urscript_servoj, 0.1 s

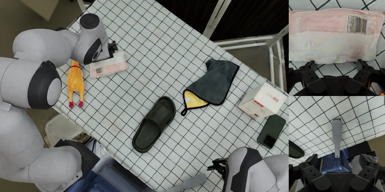R joints 17 -5 -25 -141 10 106 -28, 335 -252 177, -46 26 -85, -49 -87 0, 85. L joints 35 25 -11 -133 11 157 95, 474 447 10, 0 -1 -100, -82 57 0, 80. Camera 243 7 1237, 16 13 -98, 64 -77 0
servoj([0.2997, -0.0882, -0.4383, -2.4582, 0.1697, 1.8477, -0.4846]) # right
rq_move(0) # right
servoj([0.6074, 0.4313, -0.1883, -2.3259, 0.1880, 2.7343, 1.6598]) # left
rq_move(16) # left

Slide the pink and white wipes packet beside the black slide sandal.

rq_move(1) # right
servoj([0.5642, 0.3732, -0.1742, -2.4342, 0.1849, 2.7977, 1.5559]) # left
rq_move(15) # left
